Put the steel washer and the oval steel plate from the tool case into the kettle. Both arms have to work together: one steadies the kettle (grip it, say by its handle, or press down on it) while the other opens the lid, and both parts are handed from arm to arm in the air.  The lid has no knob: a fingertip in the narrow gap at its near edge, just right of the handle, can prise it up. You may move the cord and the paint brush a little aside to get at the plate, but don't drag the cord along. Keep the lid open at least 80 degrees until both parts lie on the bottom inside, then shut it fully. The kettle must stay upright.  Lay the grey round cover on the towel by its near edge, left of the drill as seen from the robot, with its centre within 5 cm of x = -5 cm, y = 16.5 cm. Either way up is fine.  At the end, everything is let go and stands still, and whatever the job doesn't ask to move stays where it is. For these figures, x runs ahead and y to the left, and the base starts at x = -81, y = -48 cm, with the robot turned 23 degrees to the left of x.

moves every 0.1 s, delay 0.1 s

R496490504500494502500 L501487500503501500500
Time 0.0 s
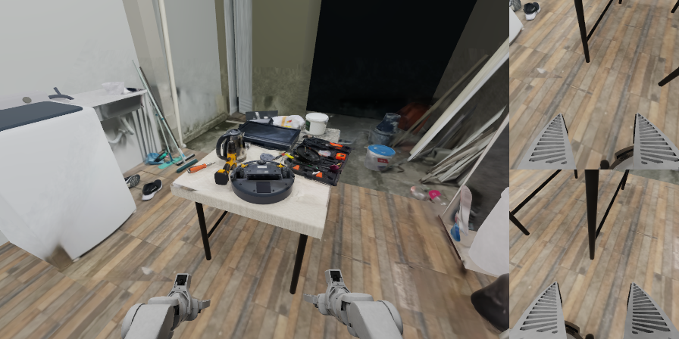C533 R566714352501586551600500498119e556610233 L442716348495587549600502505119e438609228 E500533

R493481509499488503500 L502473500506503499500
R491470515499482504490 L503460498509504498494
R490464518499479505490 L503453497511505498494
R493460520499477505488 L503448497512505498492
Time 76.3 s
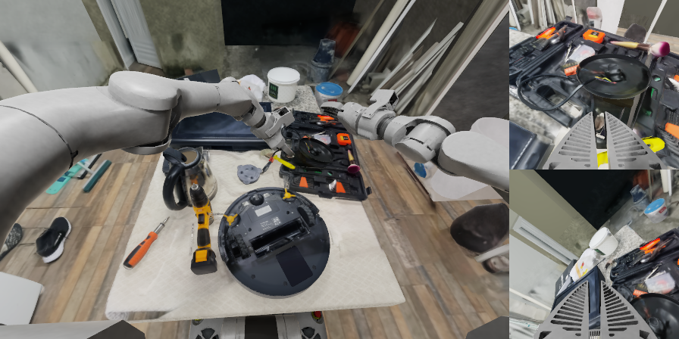C548 R564599411467534588568573497018e627562257 L543649406556580522538498408017e464534321 E500550

L500502499500500500508
L499502501500500500505e503499500
L499501501
hold
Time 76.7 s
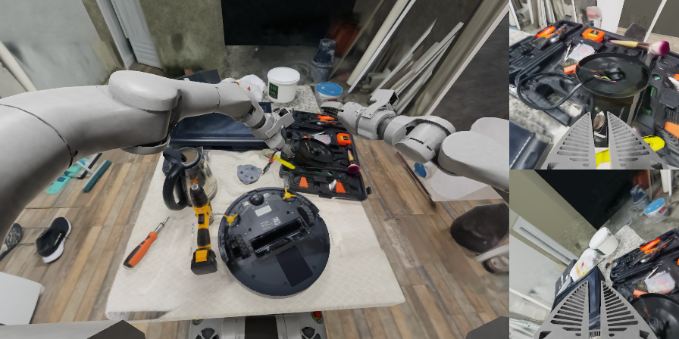C548 R564599411467534588568573497018e627562257 L543649405556580522538498408024e464533321 E500550

hold
L499502501
L499502500
hold
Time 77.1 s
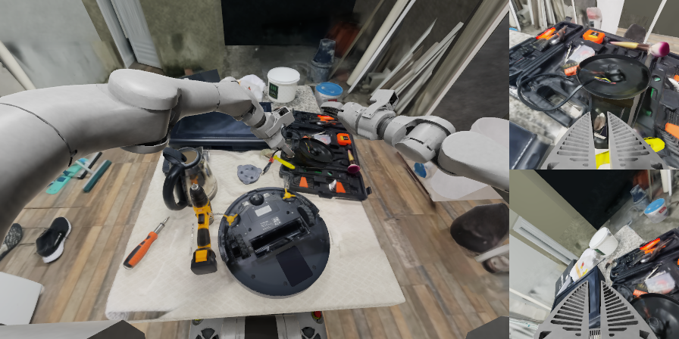C548 R564599411467534588568573497018e627562257 L543649405556580522538499408025e464533321 E500550

hold
hold
hold
L500502501
L500504502
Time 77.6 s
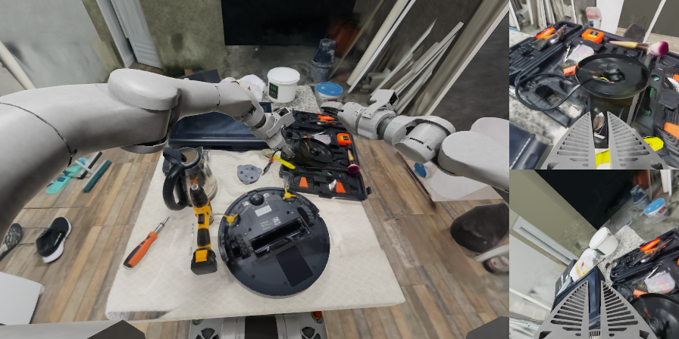C548 R564599411467534588568573497018e627562257 L543649406556580522538499408025e464534321 E500550

L502506500
L502508499
L502509498
L502510498
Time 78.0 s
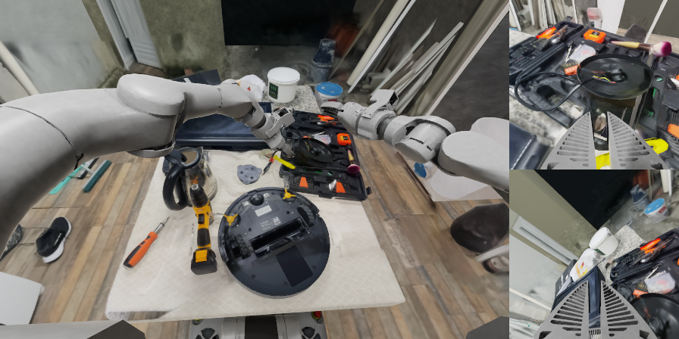C548 R563599411467534588568573497018e627562258 L544649407556580522539499408025e467535320 E500550

L501510497
L500500500500500500500 B500500500
L500500500
L497495500
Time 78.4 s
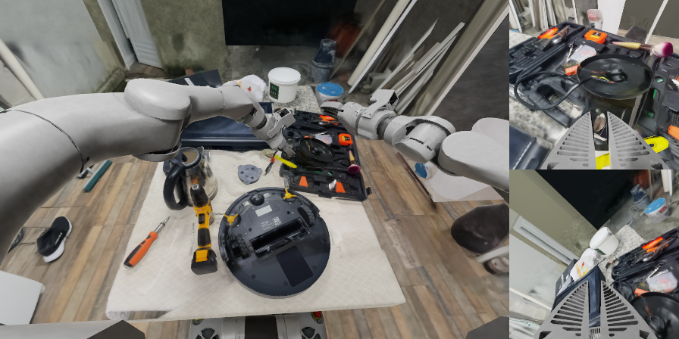C548 R564599411467534588568573497018e627562257 L545649407557579523538499408025e468535320 E500550

L497497500
L497499500e497498502
L498501500
hold
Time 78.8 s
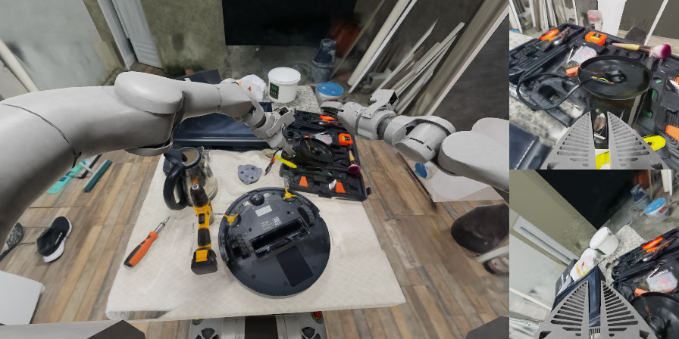C548 R564599411467534588568573497018e627562257 L544648407557579523539499408025e465534321 E500550

hold
hold
hold
L500502500500500500486
L500502500500500500486
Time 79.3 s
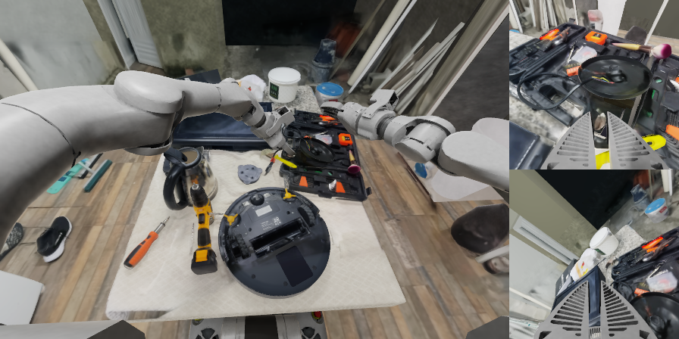C548 R564599411467534588568573497018e627562257 L544648407557579523539499408017e465534321 E500550

L501502500500499500492
L501502499
L500502499
L499501500499499500500
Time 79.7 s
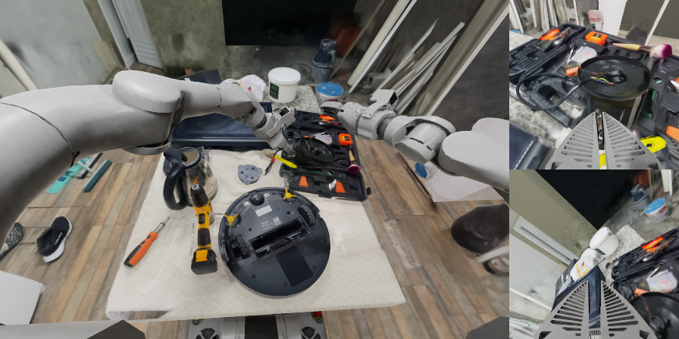C548 R564599411467534588568573497018e627562257 L544648407557579523539499408008e465534321 E500550

L500501500
L502502498499498500500
L501502499500498500492
L500502500500499500492
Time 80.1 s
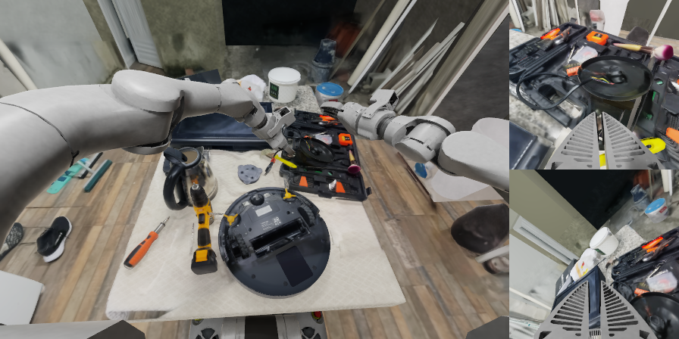C548 R564599411467534588568573497018e627562257 L545649406556579524541499409000e465534321 E500550

L499503501
L499504500
L501506498
L501506499
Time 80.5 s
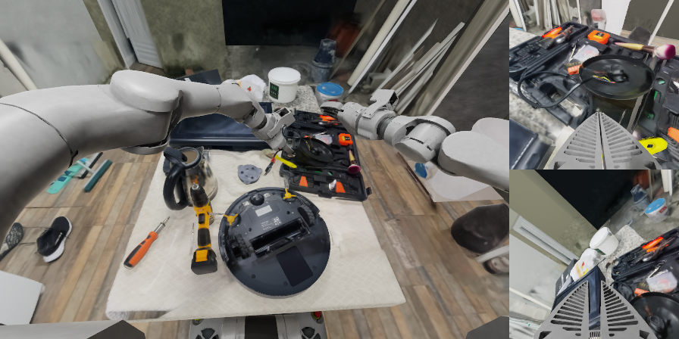C548 R564599411467534588568573497018e627562257 L544649407556579524542498409000e464534321 E500550

L503505499
L504503499501501499500
L506502499501502497500
L507502499502502497500
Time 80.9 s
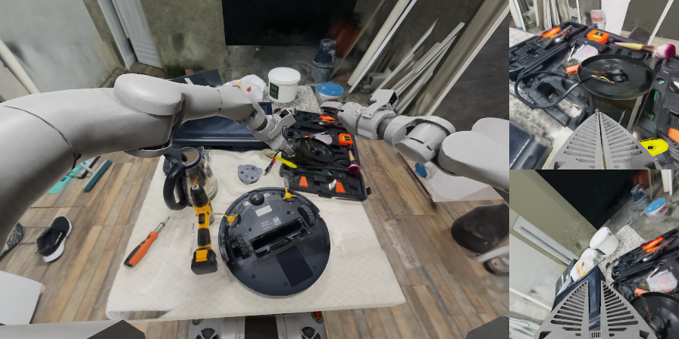C548 R564599411467534588568573497018e627562257 L545650406558578524541498409000e465535321 E500550

L506502499502502497500
L506502498502502497500
L505502497501503497500
L505501495501504497500
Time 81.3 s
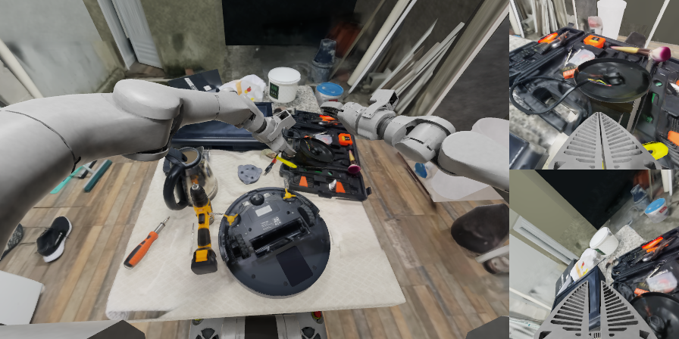C548 R564599411467534588568573497018e627562257 L547650406561575524538498407000e464537321 E500550

L504501496501503498500
L503502496501502498500
L501501497
L499500498
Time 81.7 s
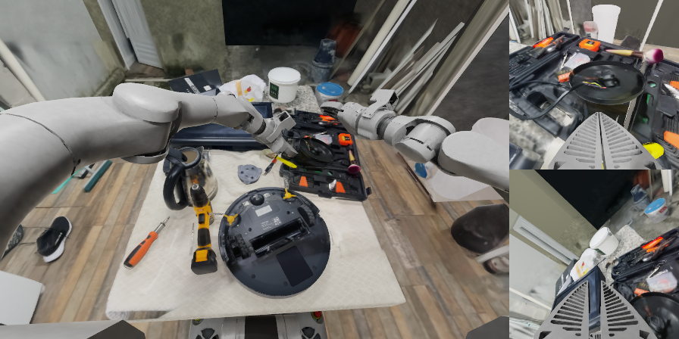C548 R564599411467534588568573497018e627562257 L549650404564573522535498406000e462538321 E500550

L498498500
L497496501
L496497501
L496498501
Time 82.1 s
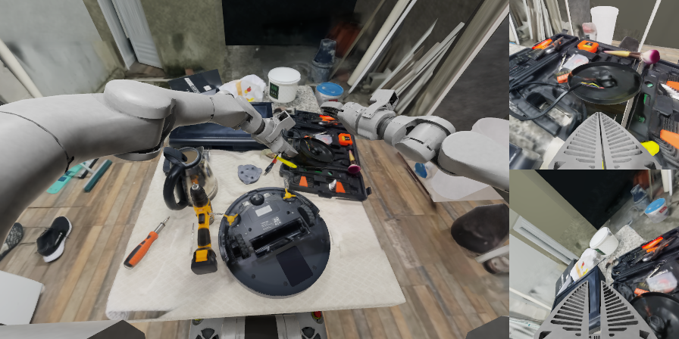C548 R564599411467534588568573497018e627562257 L548648404565573522534499406000e460537321 E500550

L497500501500500501514
L499501501500500501508
L500501500500500500507
L500502500
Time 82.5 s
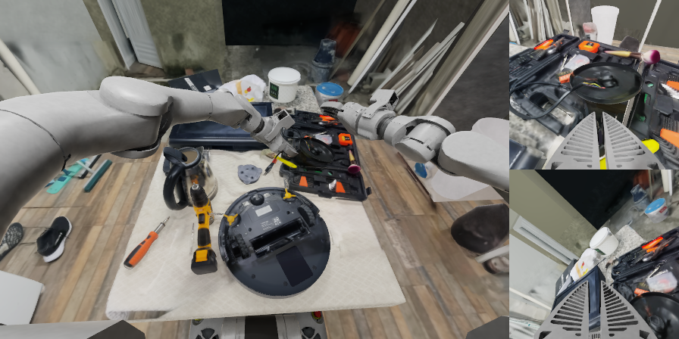C548 R564599411467534588568573497018e627562257 L548648404564573523534499406007e459536322 E500550

L500502500
hold
hold
L501501499500500500512
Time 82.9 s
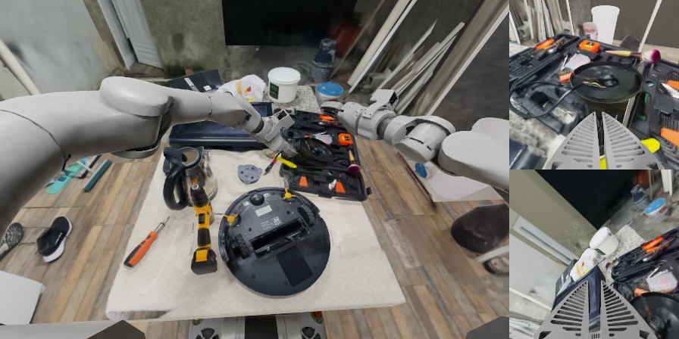C548 R564599411467534588568573497018e627562257 L547648404564573523535499406007e459536322 E500550

L501501499500500500512
L499500501500500500508
L498500502
L499500502
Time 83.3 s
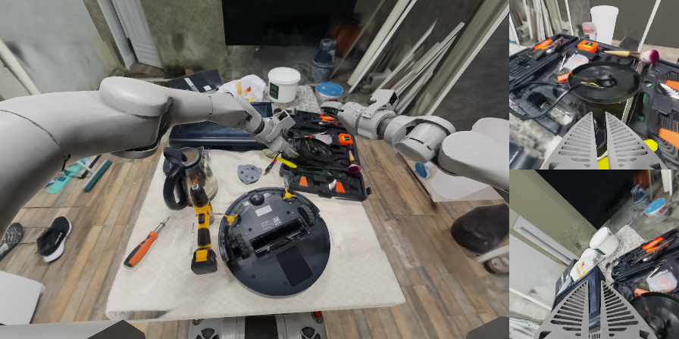C548 R564599411467534588568573497018e627562257 L548648404564573522534499406018e459536322 E500550

hold
hold
L501501499499500500507
L501501500500500500507
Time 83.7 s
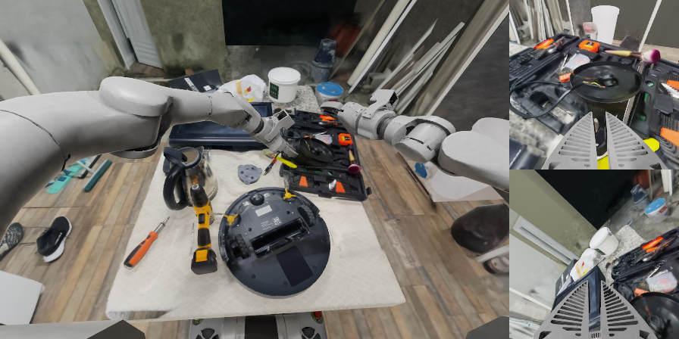C548 R564599411467534588568573497018e627562257 L547648404564573522534499406021e459536322 E500550

hold
hold
hold
hold
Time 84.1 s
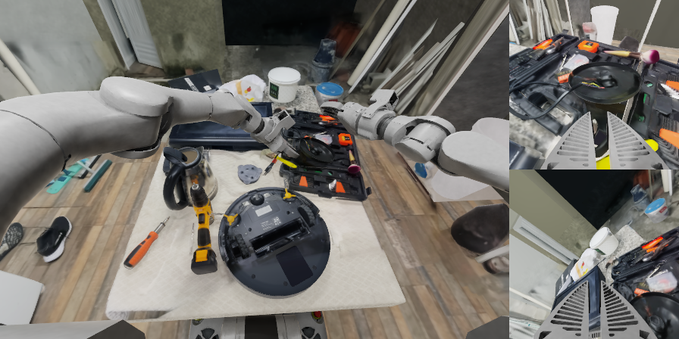C548 R564599411467534588568573497018e627562257 L547648404564573523535499406024e460536321 E500550

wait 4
L500501500499500500476
L500501500499500501476
L500502499499499501493
L499503499
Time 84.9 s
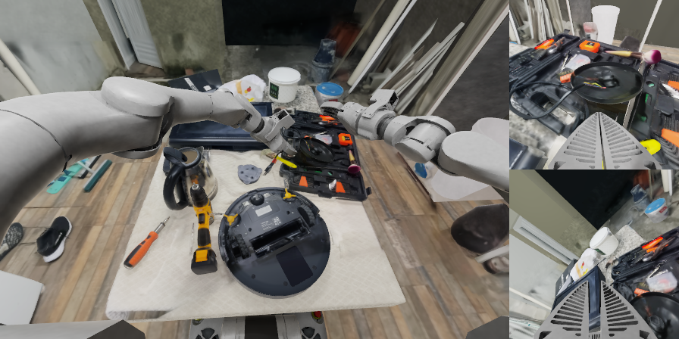C548 R564599411467534588568573497018e627562257 L548648404564574523535499406000e460536321 E500550

L498502502499498501500
L497502503
L496502505499497503500
L495503507498495505500
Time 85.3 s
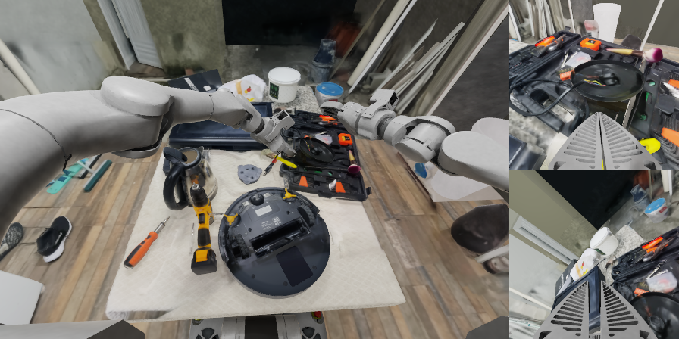C548 R564599411467534588568573497018e627562257 L546649405562575523537498407000e461536321 E500550

L497504506498496504500
L498505504499497503500
L499506500
L500506499
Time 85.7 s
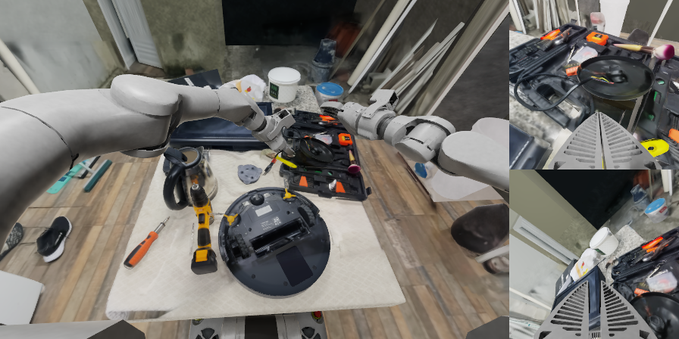C548 R564599411467534588568573497018e627562257 L545650407557578525541499409000e464535321 E500550

L501504499
L500503499
L500503499
L500503499
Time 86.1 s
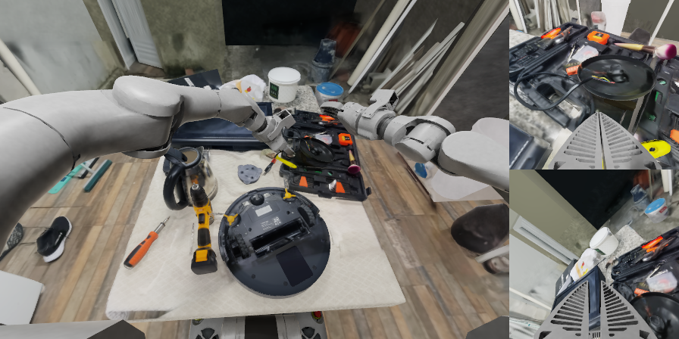C548 R564599411467534588568573497018e627562257 L545651407557578525541499409000e464535321 E500550

L500503499
L500503498
L500503498
L500503498
L500503498
L500503498
L499503498
L499503498
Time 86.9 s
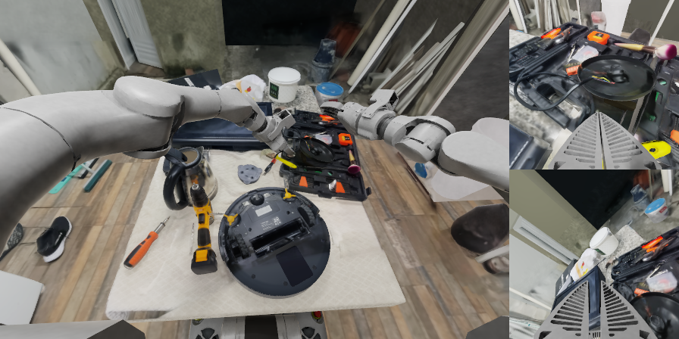C548 R564599411467534588568573497018e627562257 L545651407557578525541499409000e465536321 E500550

L499503499
L499503499
L499503499
L499503499
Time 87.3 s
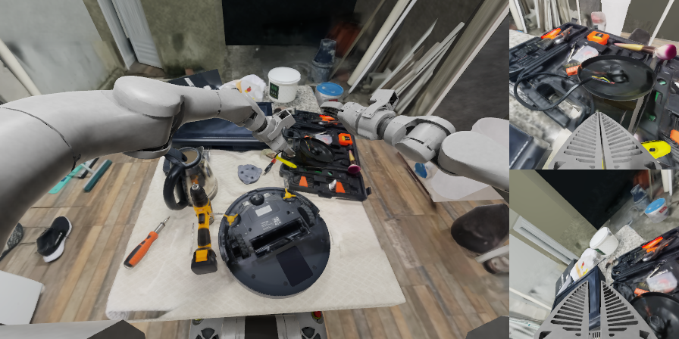C548 R564599411467534588568573497018e627562257 L545651407557578525541499409000e464536321 E500550

L499503499
L501503499500500500500
L502503498500501499500
L504503498
L505503498500501498500
L506503497501502498500
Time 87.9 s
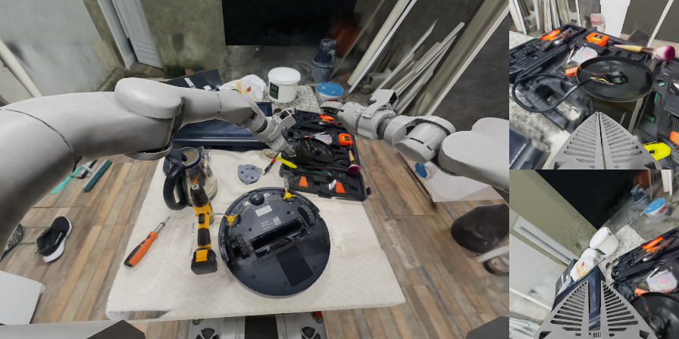C548 R564599411467534588568573497018e627562257 L547651407559577525541499409000e465537320 E500550

L506503496501503498500
L505503495500504498500
L504503494500504498500
L504503494500503498500e497505500
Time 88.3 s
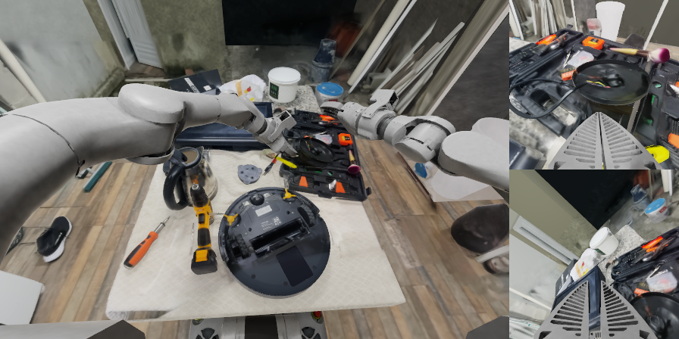C548 R564599411467534588568573497018e627562257 L549650406562574524537499407000e465538320 E500550

L502503494500503499500
L500502496
L499500497
L498498498
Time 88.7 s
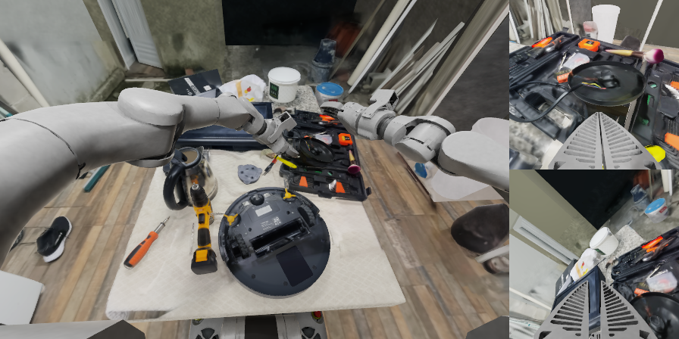C548 R564599411467534588568573497018e627562257 L550650404564573522535498406000e464539320 E500550

L495496500
L495495502
L496495503
L497497503500499500514
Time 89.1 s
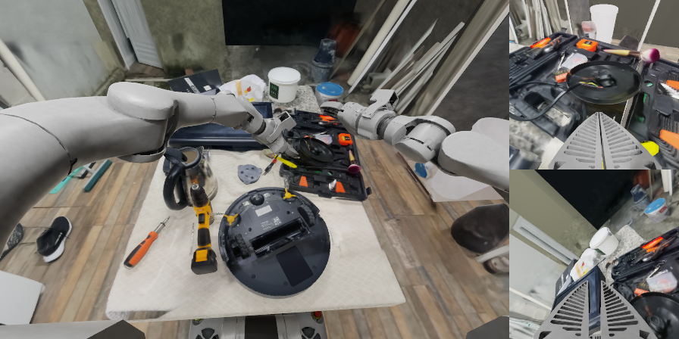C548 R564599411467534588568573497018e627562257 L549649403564574522534498406000e461537321 E500550

L498499503500499500508
L499499502500500500507
L500499502
hold
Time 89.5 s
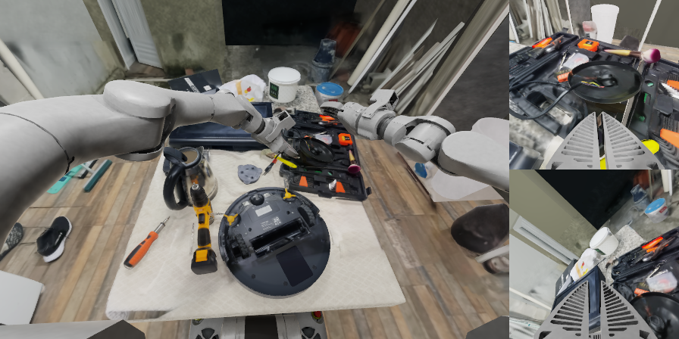C548 R564599411467534588568573497018e627562257 L548649404564574522535498406007e460537321 E500550

hold
hold
L500500501500500500512
L500500501500500500512
L500500501500500500507
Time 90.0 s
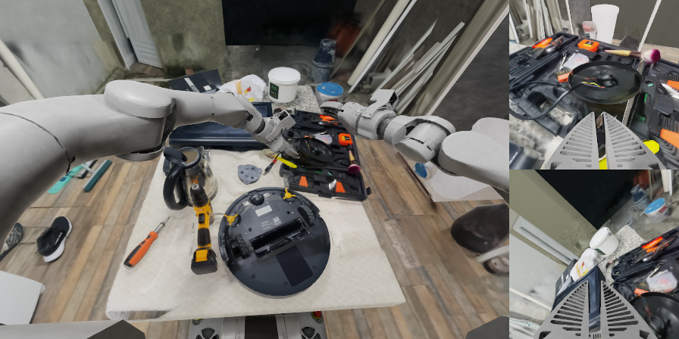C548 R564599411467534588568573497018e627562257 L548649404564574522535498406017e461537321 E500550

hold
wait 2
L500501500500500500507
L500501500500500500507
L500501500500500500505
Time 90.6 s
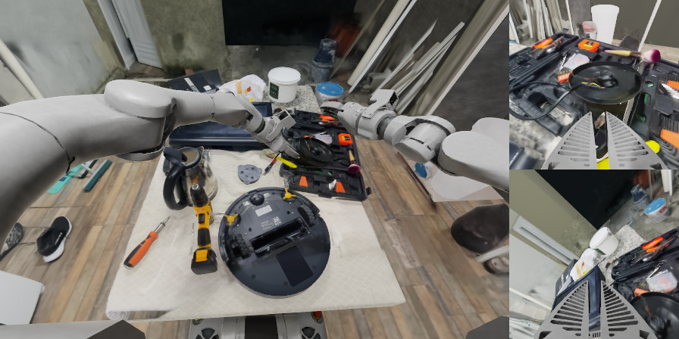C548 R564599411467534588568573497018e627562257 L548648404564574522534498406023e461537321 E500550

hold
hold
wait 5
L501501500500500500506
L502502500500500500506
